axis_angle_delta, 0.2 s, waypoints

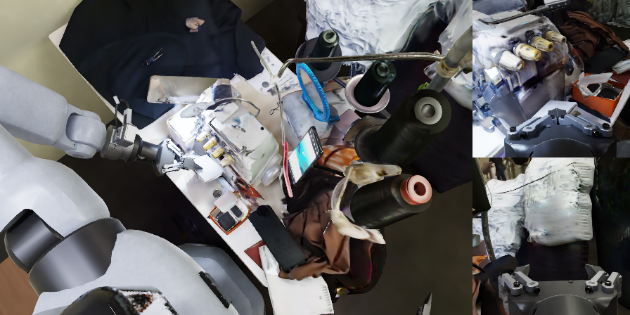R 413 -319 241, 91 29 -29, 30 -96 -3, 90. L 256 258 82, 55 -61 -57, -74 -67 0, 0. Camera 138 -16 973, 22 25 -94, 75 -67 0

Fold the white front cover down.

left position: -0.6 -0.4 -1.1; rotation: 0.35 0.89 0.28 0.9
